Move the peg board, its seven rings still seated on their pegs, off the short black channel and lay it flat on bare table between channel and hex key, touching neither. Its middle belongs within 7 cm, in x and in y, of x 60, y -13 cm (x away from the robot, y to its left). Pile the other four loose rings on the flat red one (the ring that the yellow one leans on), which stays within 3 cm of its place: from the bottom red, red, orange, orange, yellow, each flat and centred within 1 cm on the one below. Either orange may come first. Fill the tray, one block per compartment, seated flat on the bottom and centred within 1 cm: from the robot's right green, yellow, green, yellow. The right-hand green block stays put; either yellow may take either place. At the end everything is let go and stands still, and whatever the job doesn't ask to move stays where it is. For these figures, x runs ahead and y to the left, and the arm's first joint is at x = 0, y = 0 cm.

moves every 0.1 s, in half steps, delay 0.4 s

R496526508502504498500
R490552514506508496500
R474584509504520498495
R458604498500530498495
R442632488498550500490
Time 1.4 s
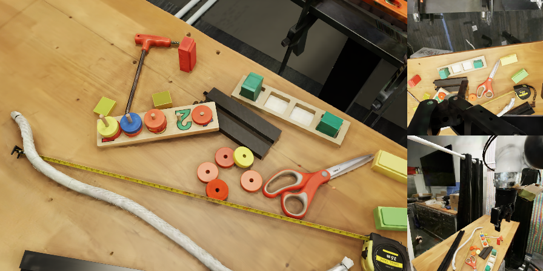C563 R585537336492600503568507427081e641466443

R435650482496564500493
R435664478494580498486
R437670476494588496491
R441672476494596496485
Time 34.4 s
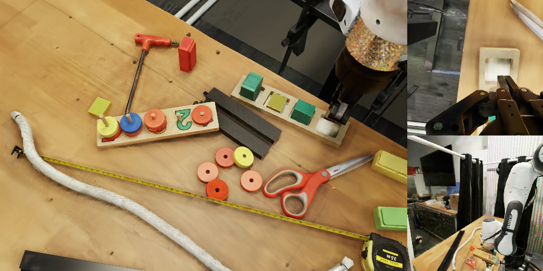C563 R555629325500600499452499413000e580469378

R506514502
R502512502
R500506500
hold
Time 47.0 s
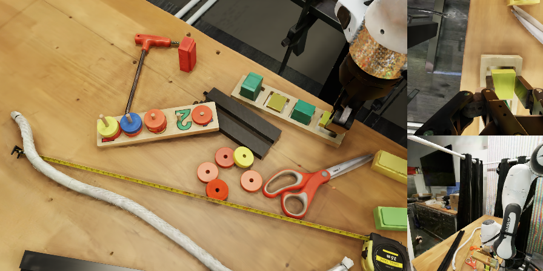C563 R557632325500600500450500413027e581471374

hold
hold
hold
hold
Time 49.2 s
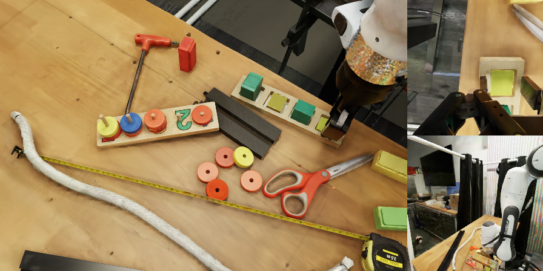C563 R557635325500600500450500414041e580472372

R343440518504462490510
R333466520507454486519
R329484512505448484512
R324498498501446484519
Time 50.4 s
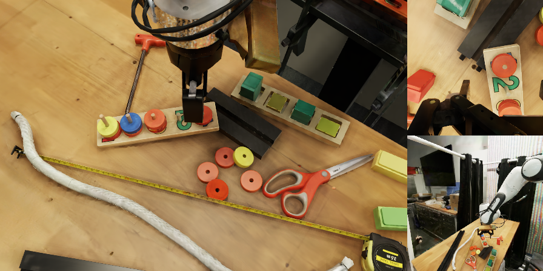C563 R498621330502600505495505400078e561477385

R487516474494492494500
R497502480494494494500
R502496488496494494500
R506494492496494494500
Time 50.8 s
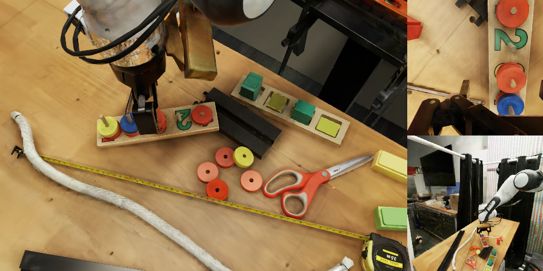C563 R478628328503600504508504400078e550490383

R508496494496494494500
R508506494496496494500
R506516496
R504516498
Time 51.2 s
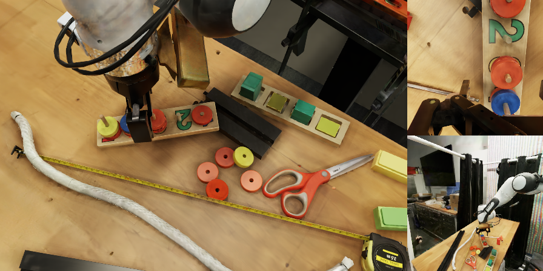C563 R477630326503600503509503400078e548493383

R504514498
R502506496
R502502494
R502500494
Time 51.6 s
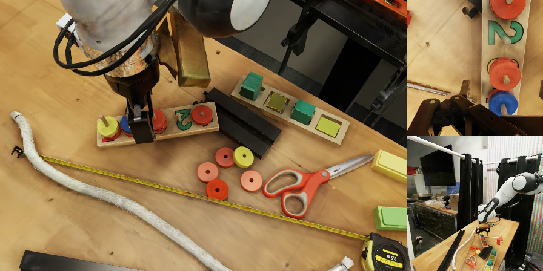C563 R477630326504600503512502401078e548493383

R502500496
hold
hold
hold
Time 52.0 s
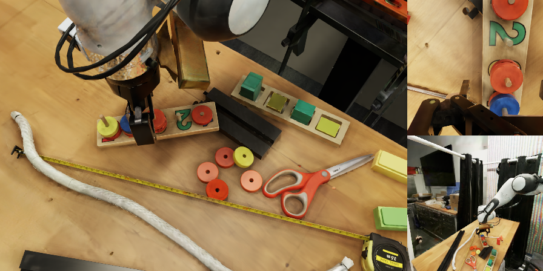C563 R477631326505600503512502401078e547494383

hold
hold
hold
R510512506502498494500
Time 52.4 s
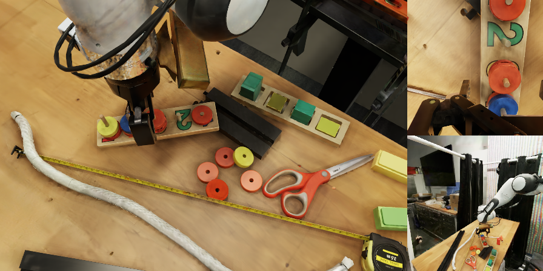C563 R477631326506600502512501401078e547495383

R522522513505498486500
R512528506502498490500
R496528496498498496500
R490522492
R490518492
R492512494
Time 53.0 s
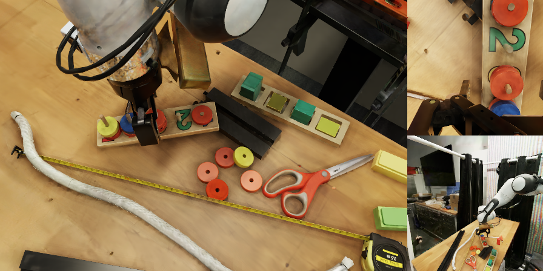C563 R479633327509600503512502401078e546495383

R494506496
R496502496
R496500498
R496500498
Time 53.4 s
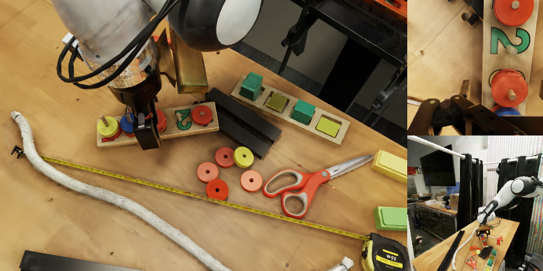C563 R479636326511599502513501401078e545498383

R496500498
R496502498498500502460
R498502498498500502460
R498502500500500502460
R500502500500500502460
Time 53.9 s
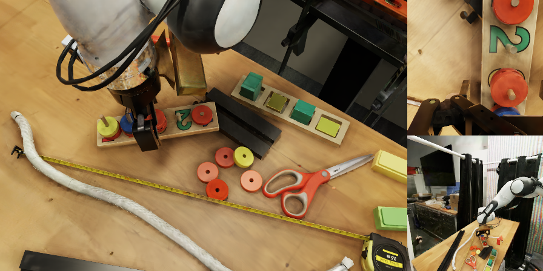C563 R479637326511599502513501401078e544499383

R502500502500500500460
R502500502500500500460
R502500502500500500460
R502500502500500500460
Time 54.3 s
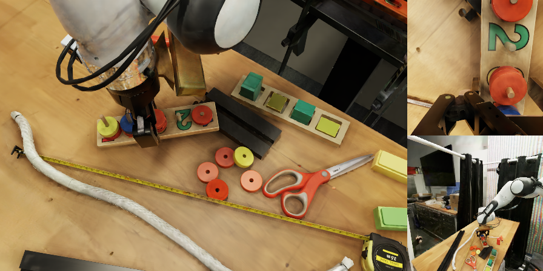C563 R478637326510600501513500401055e544499383

hold
hold
hold
hold
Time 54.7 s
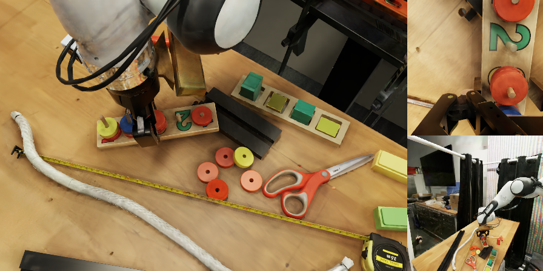C563 R478637325510600501513500401053e544499383

R512476510504500498490
R523452519506498496490
R523432519504482496490
R521416519502466498490
R512414512498448502490
R502420508494436506490
R505448516496428508490
R507476526498424508490
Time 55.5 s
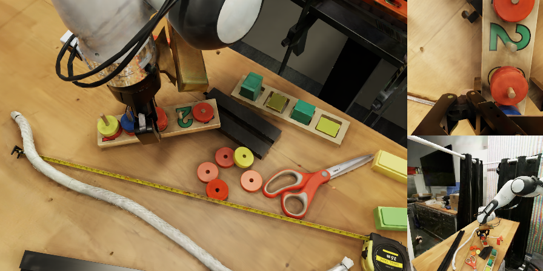C563 R479634326510600502517500402053e545497383

R519516531500422504490
R527544529500420502490
R521546523500420502490
R512542512498420504490
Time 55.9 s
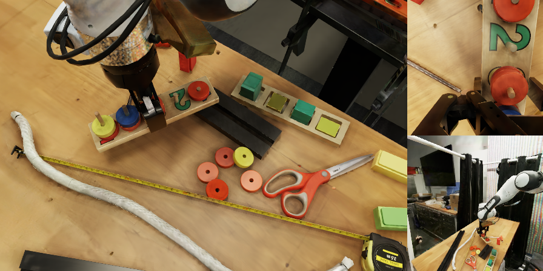C563 R478626325507600500546496411053e547491387

R502534506498424506490
R496528504496428508490
R476518497498450510490
R460510491498468512490
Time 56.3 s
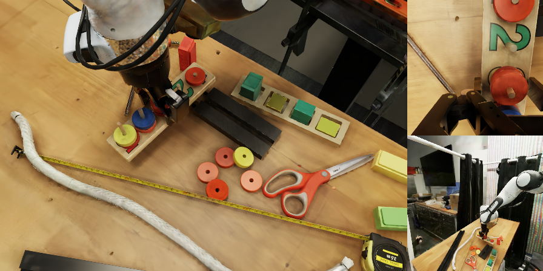C563 R482631329507600501577495436053e546492390

R462500491498484510490
R466496491500492508490
R474494495502494506490
R478494495502496504490
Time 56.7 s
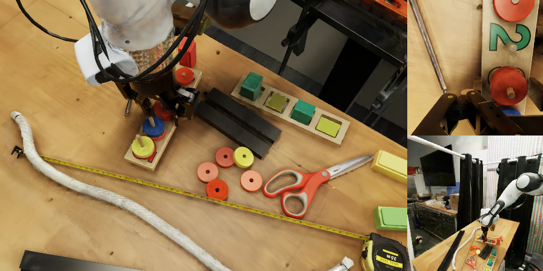C563 R482637330504600500593496463053e543495391

R480496497502496504490
R480496497
R484506497
R490516498
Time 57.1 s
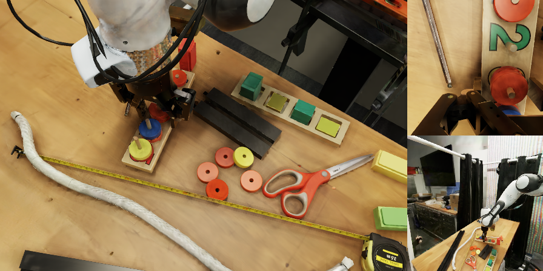C563 R480637329503600499594497467053e543496391

R496516498
R498512498
R498506500
hold
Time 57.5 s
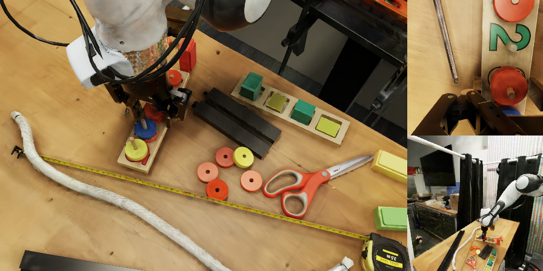C563 R478637329501600500595499469053e542496391

hold
hold
hold
R500498500502502500514
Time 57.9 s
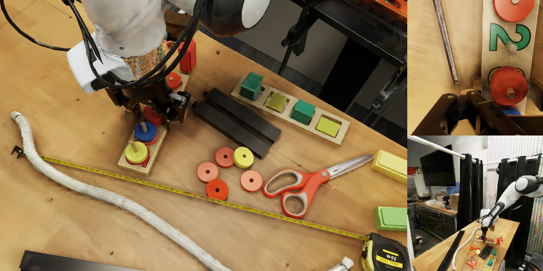C563 R477639329501600500595499469053e541498391

R500496500502502500513
R500494502502502500513
R502494502502502500508
R514478510506502498500
R525460521508500496500
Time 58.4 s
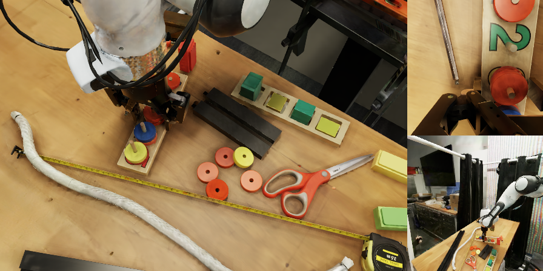C563 R477639329501600500595499469053e541498391

R527446521508500496500
R525436519508500496500
R524432511502502502500
R526434501500502504500
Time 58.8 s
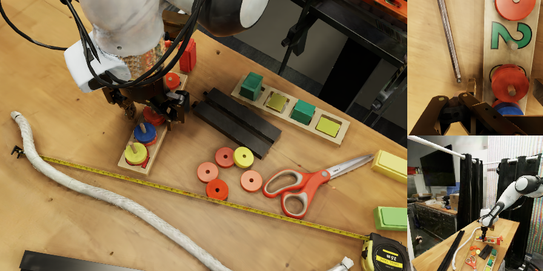C563 R477638329501600500595499469066e542498391

R558436490500504510500
R589438479501506514500
R629446463505506526495
R660450454507506534495
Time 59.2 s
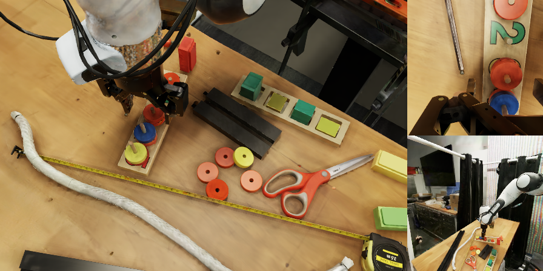C563 R476631328500600501595501470066e544494391

R674460452509508538500
R678466454507510538500
R651476469503510532500
R623486480501508526500
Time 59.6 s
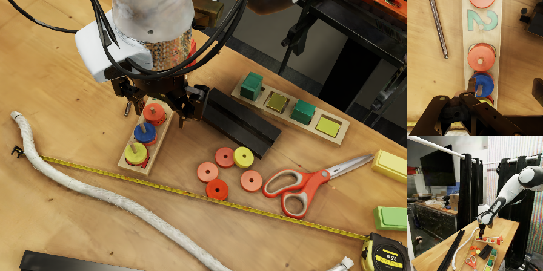C563 R485625321492600501595508469063e551486388

R572506495499508516500
R536524501500506508500
R510522508498506504500
R500516512
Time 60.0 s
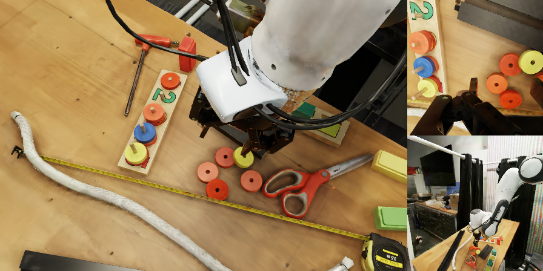C563 R510623310474596506591527468061e566479376

R498510510
R500504506
R502502504
R504500502
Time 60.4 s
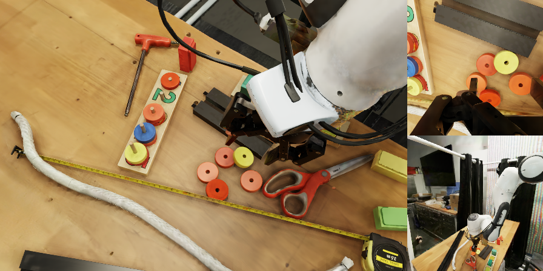C563 R517624308469595507589532466061e571478372

R504510504
R504518504
R504518504
R504514504
